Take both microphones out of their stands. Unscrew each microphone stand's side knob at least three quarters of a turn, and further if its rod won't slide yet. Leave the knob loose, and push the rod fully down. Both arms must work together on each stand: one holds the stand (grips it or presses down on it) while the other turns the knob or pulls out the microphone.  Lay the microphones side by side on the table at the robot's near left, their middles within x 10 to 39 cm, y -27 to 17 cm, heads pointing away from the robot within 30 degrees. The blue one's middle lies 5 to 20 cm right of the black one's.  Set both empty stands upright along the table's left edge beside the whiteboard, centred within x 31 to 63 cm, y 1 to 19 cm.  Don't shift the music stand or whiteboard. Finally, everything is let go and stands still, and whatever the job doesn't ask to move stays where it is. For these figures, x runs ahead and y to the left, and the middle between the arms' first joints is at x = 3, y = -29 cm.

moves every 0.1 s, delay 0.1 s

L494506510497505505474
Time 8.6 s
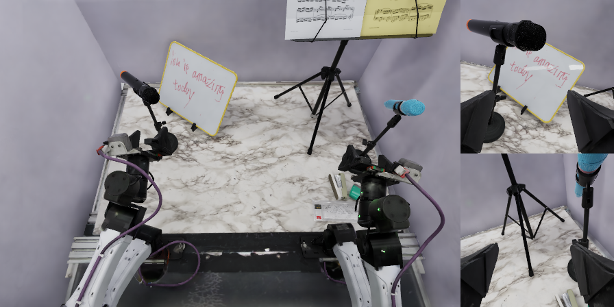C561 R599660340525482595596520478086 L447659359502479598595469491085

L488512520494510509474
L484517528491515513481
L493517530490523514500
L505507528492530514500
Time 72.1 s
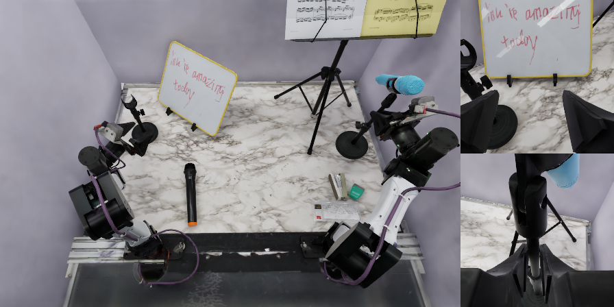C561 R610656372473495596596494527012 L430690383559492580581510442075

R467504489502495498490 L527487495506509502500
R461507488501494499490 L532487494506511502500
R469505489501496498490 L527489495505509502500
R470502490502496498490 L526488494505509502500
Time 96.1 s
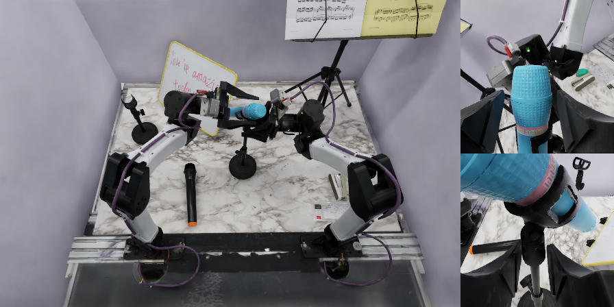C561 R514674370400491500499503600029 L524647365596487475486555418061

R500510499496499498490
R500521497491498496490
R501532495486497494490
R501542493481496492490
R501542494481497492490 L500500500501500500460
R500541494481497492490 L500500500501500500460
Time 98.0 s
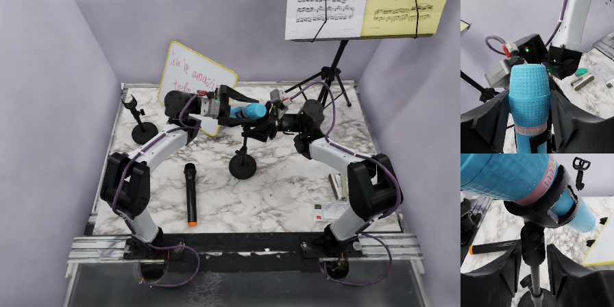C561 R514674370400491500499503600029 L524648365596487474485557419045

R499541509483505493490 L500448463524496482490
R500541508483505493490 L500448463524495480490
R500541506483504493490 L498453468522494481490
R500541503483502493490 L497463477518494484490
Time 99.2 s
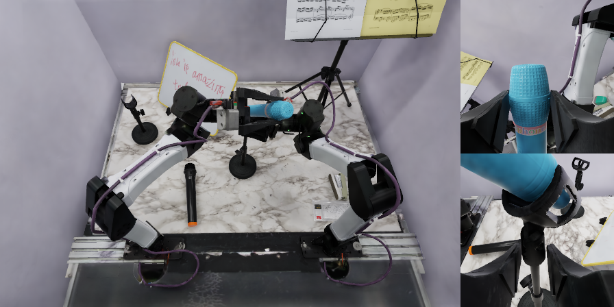C561 R514674370400491500500503600029 L536625347595478480499565424046

R501531495486498494490 L513485492497494501490
R501531495486497494490 L509482489500497499490
R500531495486498494490 L508482488
R500531495486498494490 L506483490502498498490
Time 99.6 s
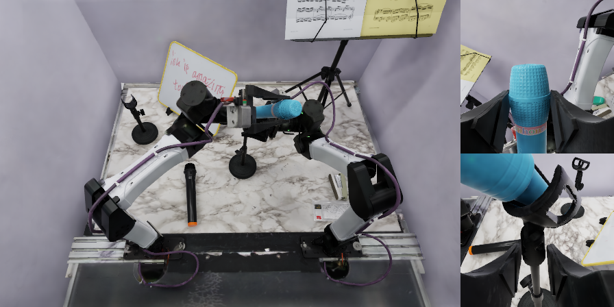C561 R514674370400491500500503600029 L540623346597481485500560420046

R500531495486497494490 L506481489502499497490
R501531495486498494490 L506480488503499497490
R501531495486498494490 L506482489503500497490
R501531495486498494490 L506484490503499497490
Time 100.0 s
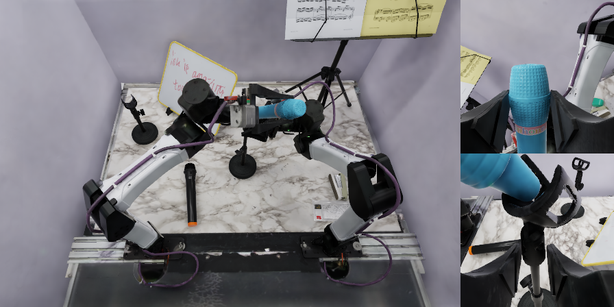C561 R514674370400491500500503600029 L541620344597481486500560420046

R501531495486498494490 L506485490503500497490
R501531495486498494490 L506485491502500497490
R501531495486498494490 L505487493502500497490
R501531495486498494490 L504488494503500497490
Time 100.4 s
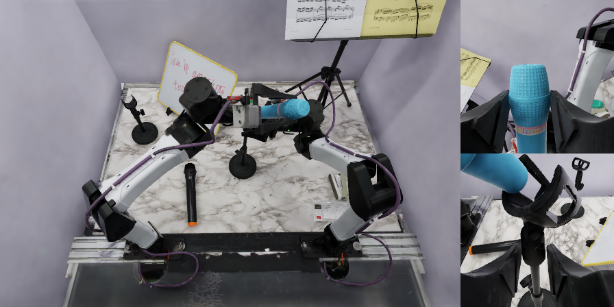C561 R514674370400491500500503600029 L542618342597482486500560420046

R501531495486498494490 L502490495503500497490
R501531495486498494490 L502490495503500496490
R501531495486498494490 L502489494503500496490
R500531495486498494490 L502488494503500496490
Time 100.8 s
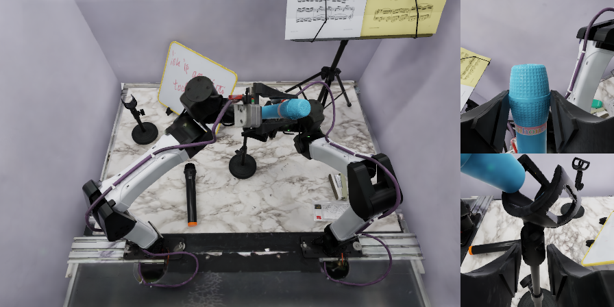C561 R514674370400491500500503600029 L543618342598482487500560420046

R501531495486498494490 L501489494504500496490
R501531495486498494490 L500489497503500496490
R501531495486498494490 L499492499503500497490
R501531495486498494490 L499494499502500498490
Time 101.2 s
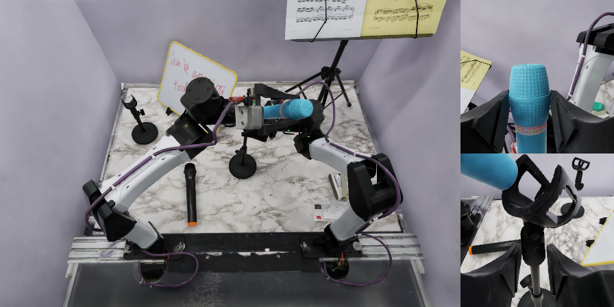C561 R514674370400491500500503600029 L543617341597481486501561421046

R501531495486498494490 L499496499
R501531495486498494490
R501531495486498494490
R501531495486498494490
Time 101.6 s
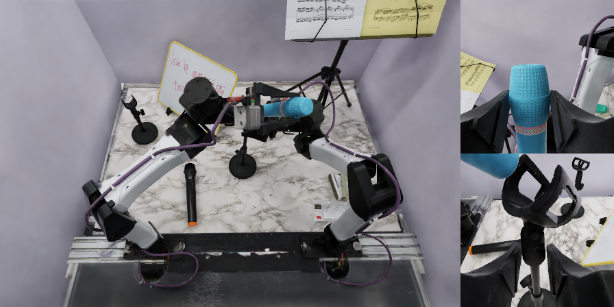C561 R514674370400491500500503600029 L543615341597479486502562422046

R501531495486498494490
R501531495486498494490 L492513499496496501490
R500531495486498494490 L484526497492491501490
R501531495486498494490 L478535496489489502490
R501531495486498494490 L472536493488487501490
R501531495486497494490 L471543500483484503490
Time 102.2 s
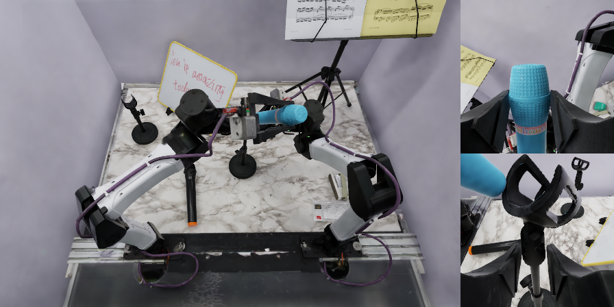C561 R514674370400491500500503600029 L538620338597478493508560420046

R501531495486497494490 L475547503482484504490
R501531494486497494490 L475546501482484503490
R500530494486497494490 L473543499483484502490
R500530494486497494490 L473542499484485502490
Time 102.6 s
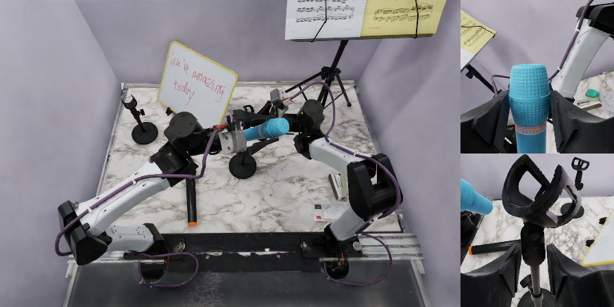C561 R514674370400491500500503600029 L530633338598481511519550415046

R500531494486497494490 L473544500483485502490
R501531495486497494490 L474547502482484503490
R501531495486497494490 L478547503482486503490
R501531495486497494490 L478550504481485504490
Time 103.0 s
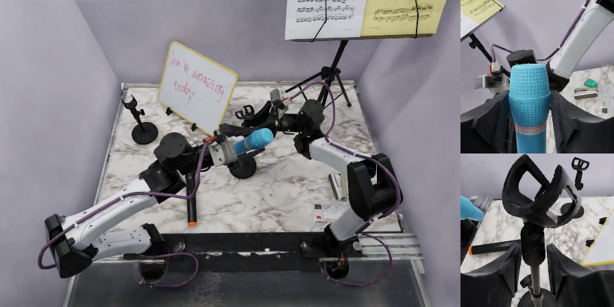C561 R514674370400491500500503600029 L523642337595484527531540414046

R501531494486497494490 L478552505480483503490
R500531494486497494490 L481547505482486503490
R500531494486497494490 L480550506481485503490
R500531494486497494490 L479550509481483503490
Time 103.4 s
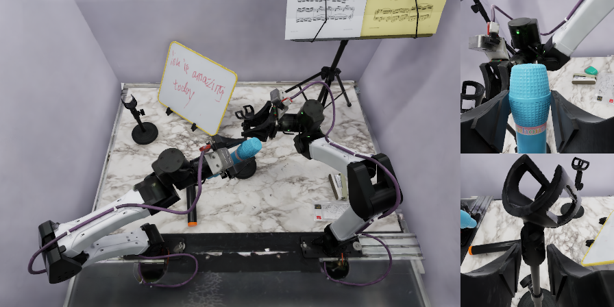C561 R514674370400491500500503600029 L517652338590490541542530414046

R501530495486497494490 L483545506483486503490
R501531495486498494490 L482549506482485503490
R501531495486498494490 L480550509481483503490
R501531494486497494490 L483544507484486502490
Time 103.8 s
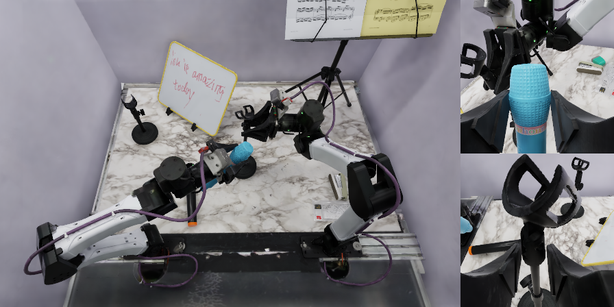C561 R514674370400491500500503600029 L512662340583498555554520418046

R501531495486497494490 L482548508482485502490
R501531495486497494490 L482550509481483502490
R500531494486497494490 L485543506484487502490
R500530494486497494490 L484547507483485502490
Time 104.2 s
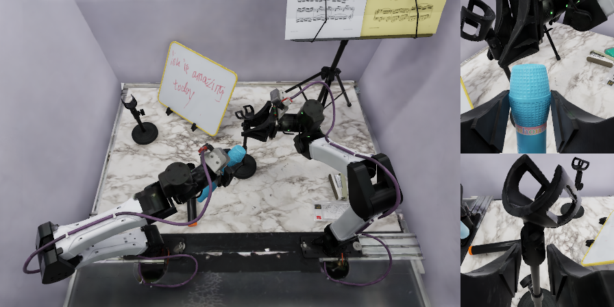C561 R514674370400491500500503600029 L508672342574508566566511425046

R500531494486497494490 L482550509482484502490
R501531495486498494490 L481557511479481502490
R501531495486498494490 L481563513477480503490
R501531495486497494490 L481565514477478504490
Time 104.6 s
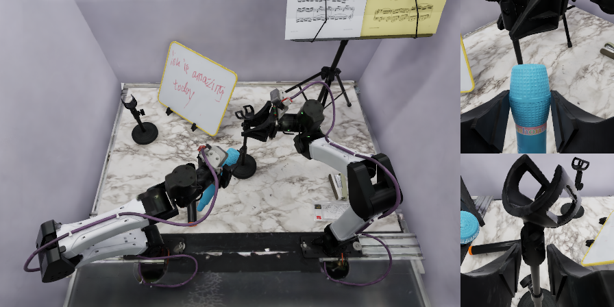C561 R514674370400491500500503600029 L504680345565516574575503434046

R501531495486497494490 L479565515477478504490
R501531495486497494490 L477564515477477503490
R500531494486497494490 L475562515477476502490
R500531494486497494490 L474561515477475502490
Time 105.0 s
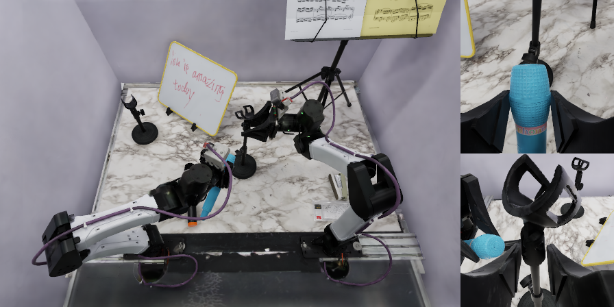C561 R514674370400491500500503600029 L501695349550533580586495449046

R500531494486497494490 L475559514478476502490
R501531495486497494490 L475556514478476501490
R501531495486498494490 L476550514479475500490
R501531495486498494490 L479546514481475499490
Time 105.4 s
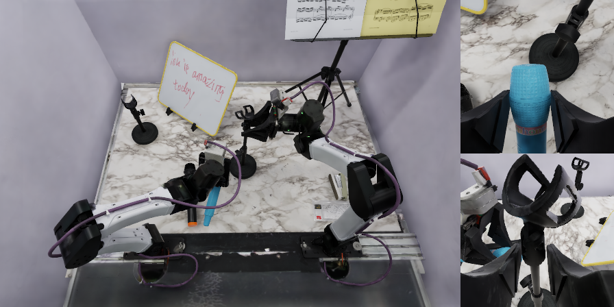C561 R514674370400491500500503600029 L495714355528554580596492472046

R501531494486497494490 L481543513482476499490
R501531495486497494490 L483534508486481499490
R501530495486497494490 L485532504489485499490
R500531494486497494490 L488528502493489499490
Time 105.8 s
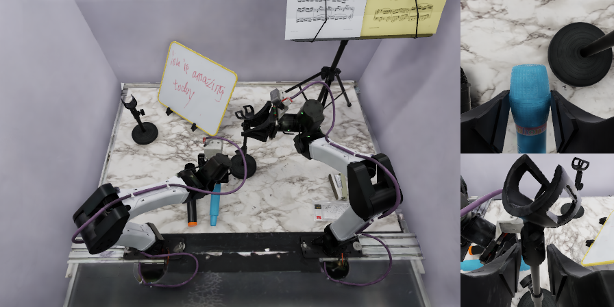C561 R514674370400491500500503600029 L492724358514564575599491489046

R500531494486497494490 L490528502494491499490
R500531494486497494490 L490527502495492499490
R501531495486498494490 L491521501496493498490
R501530495486498494490 L491519500497494498490
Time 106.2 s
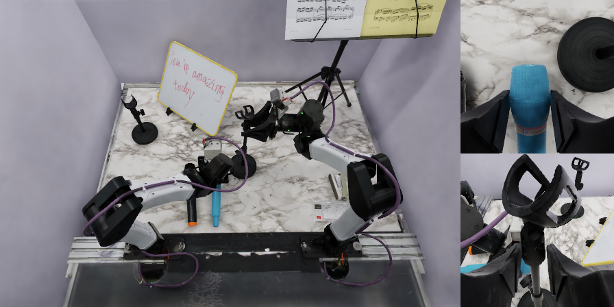C561 R514674370400491500500503600029 L491731359509568573600491496046

R501531495486498494490 L491519498498495499490
R501531495486497494490 L490521496497496499490
R501530495486497494490 L489522495497496500490
R501531495486497494490 L489521495497497500490
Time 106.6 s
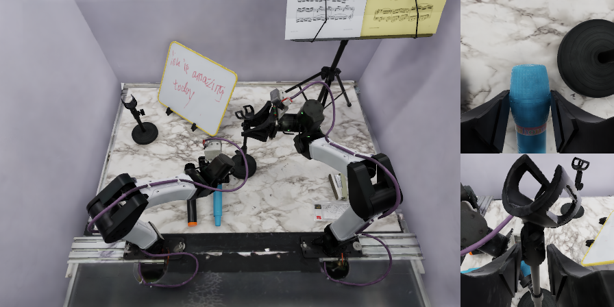C561 R514674370400491500500503600029 L491733360509568573599490497046

R500531494486497494490 L490521496498497500490
R500531494486497494490 L490518496498497500490
R500531494486497494490 L489516495497497500490
R501531495486498494490 L489514495497497501490
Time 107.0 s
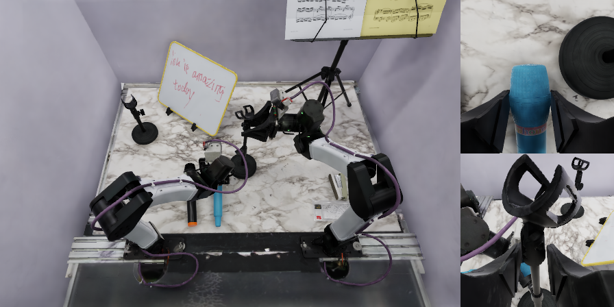C561 R514674370400491500500503600029 L492735360509567573599489497046

R501531495486498494490 L488513494497497501520
R501531495486498494490 L488513494497497501520
R501531495486497494490 L488513494497497501519
R501531495486497494490 L488511494497497501500
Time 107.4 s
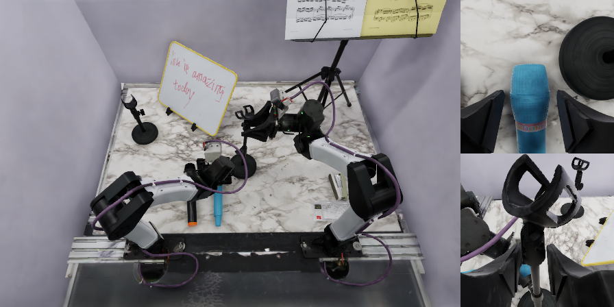C561 R514674370400491500500503600029 L491737360509568573599489498064

R501531495486497494490 L492507496497498501500
R500531494486497494490 L497503498
R500531494486497494490 L499501498
R500531494486497494490 L499501498
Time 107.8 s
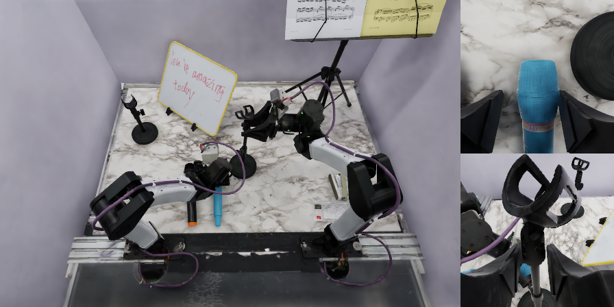C561 R514674370400491500500503600029 L489738359507569572599489500064

R501531495486498494490 L499501498
R501531495486498494490 L499501498
R501531495486498494490 L499501498
R501530495486497494490
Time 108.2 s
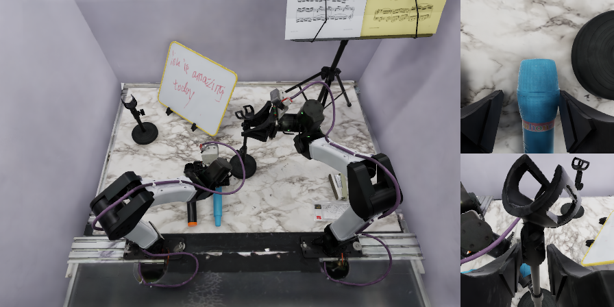C561 R514674370400491500500503600029 L489739359507569572599490500064

R501531495486498494490
R501531495486498494490
R501531494486497494490 L501499501
R501530495486497494490 L501498501
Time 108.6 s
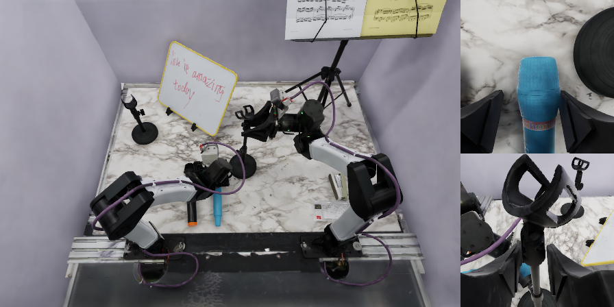C561 R514674370400491500500503600029 L488739358507570571600490500064

R501530495486497494490 L501499501
R500531494486497494490 L501499501
R500531494486497494490 L501498501
R500531494486497494490 L501498501
R501531495486497494490 L501498501
R501531495486498494490 L501499501
R501531495486497494490 L501498501
R500531494486497494490 L501499501
R501531495486497494490 L501499501
R500531494486497494490 L501499501
R501531495486498494490 L501499501
R500530494486497494490 L501499501
R501531495486498494490 L501499501
R501524496490498495490 L502485496
R500517497493499497490 L503471491
R500516498494499497490 L503467490
R500509499497500498490 L504459487502500499500
R500503500500500500490 L502460483502500502500
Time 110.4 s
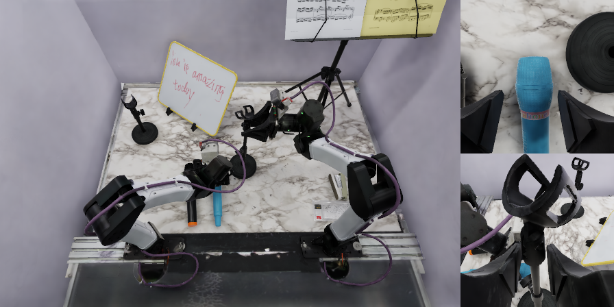C561 R514674370400491500500503600029 L490730358509569572599488499064

R500501500501500500490 L497470482501500504500
L497475488506503509500
L495482493510507513500
R500501500501500500532 L496486497515510517496
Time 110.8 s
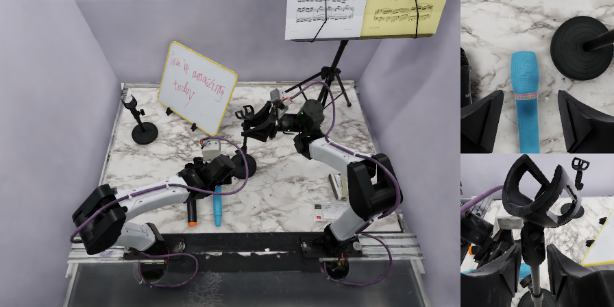C561 R514674370400491500500503600029 L491722354510567574599491495064

R500501500501500500532 L498486500517514519500
R501501500501500500530 L498485503520515519500
L498487504521515519500
R511510501 L499486505521515519500
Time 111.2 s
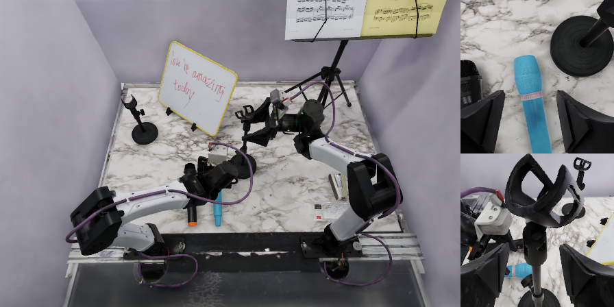C561 R514674370400491499499502600060 L492719353511557581598508481061

R521518501 L501484505522516518500
R526532500499502499500 L502483505521515517500
R526541499498504499500 L503483505521515516500
R516534496498503499500 L504485504518512512500
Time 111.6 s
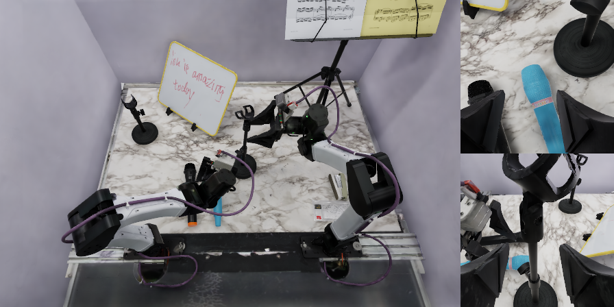C561 R519680371400491501501501600060 L492717354516547587592525470061

R508535494500504498500 L504486504516511511500
R503536495501505498500 L504486503516510510500
R502541496501507497500 L504486502515510510500
R501547499501510497500 L504488501515511510500
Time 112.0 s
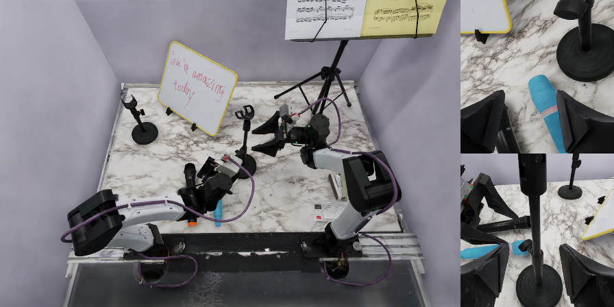C561 R523693369400494505505504600060 L493714356522536591583541464061

R499548501501511497500 L505488501515511510500
R498546501502512497500 L505489500515512510500
R497545500503511497500 L507490500515513510500
R497541499504511497500 L509492499514513510500
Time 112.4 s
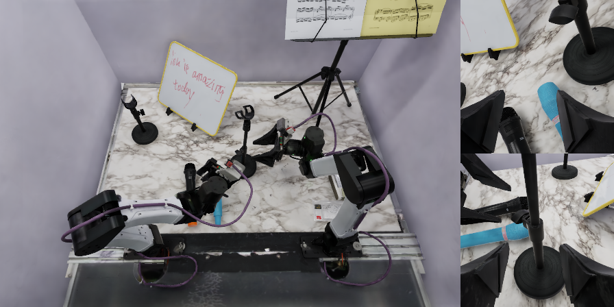C561 R524709368401499515515507599060 L493712357526527593575554463061

R498535500505510497500 L510493499513513509500
R498527501505508498500 L509495498511511508500
R498513501506506499500 L509494498512513509500
R497503501505504500500 L509494499515515512500
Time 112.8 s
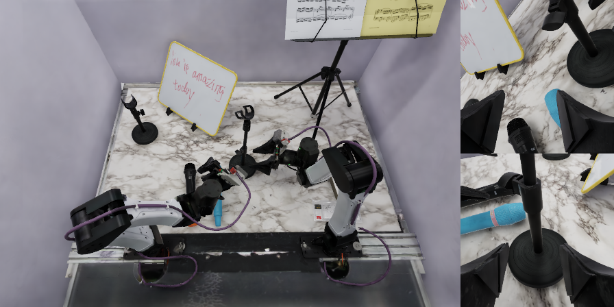C561 R524720368403502522522506597060 L495710358533520592567564462061

R497497499504502500500 L510494499517518514500
R497496498503501500500 L511494500519519516500
R497498498 L511490501520519515500
R497498497 L512487501521520514500
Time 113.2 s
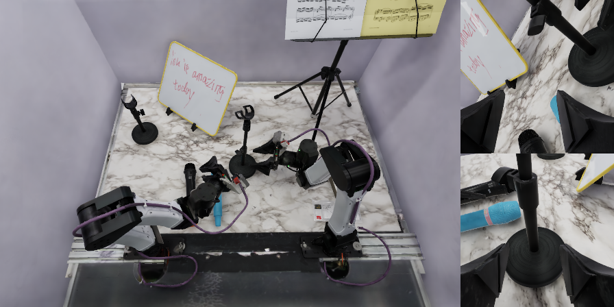C561 R524720369403502524524504597060 L497711358543514589550579463061

R497497497 L512487500521520514500
R499497498 L512487499521521514500
R500496499 L513487498521521514500
R500496500 L514487496522521515500
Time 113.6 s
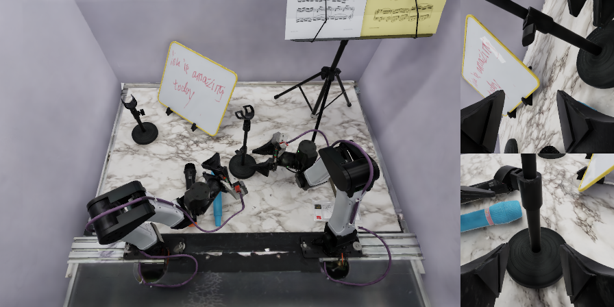C561 R523720368403502524524503597060 L499710360554509584534589469061

R500496500 L514487495522522515500
R500496500 L514489494522522515500
R500496500 L513489494521522515500
R500498500 L514490493521522515500
